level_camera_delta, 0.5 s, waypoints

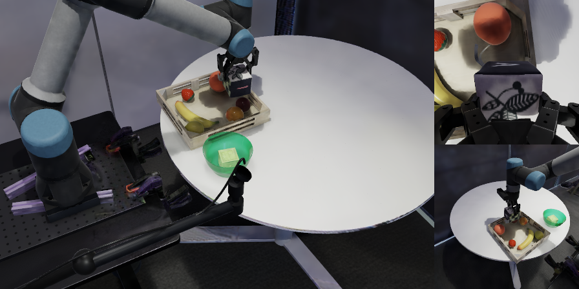R 63 959 1298, -1 100 0, 95 0 32, 66. Camera 1096, 0 70 71, 100 1 0

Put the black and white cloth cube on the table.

R643544539500500500460
